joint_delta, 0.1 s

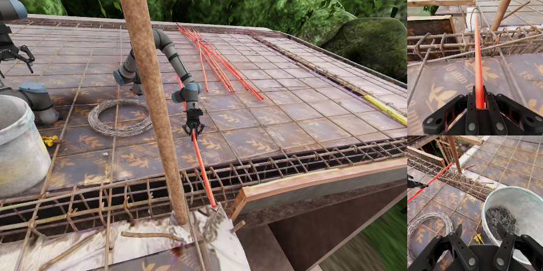R joints -72 -53 -111 -77 83 16, 371 -404 426, 49 2 -87, 0 -100 -2, 88. L joints -85 -132 -89 -17 67 33, 814 180 66, 52 -35 -78, -56 -83 0, 21. Camera 1401 -472 796, -49 61 -62, 72 68 10

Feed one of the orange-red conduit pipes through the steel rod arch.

L487476546483507488479
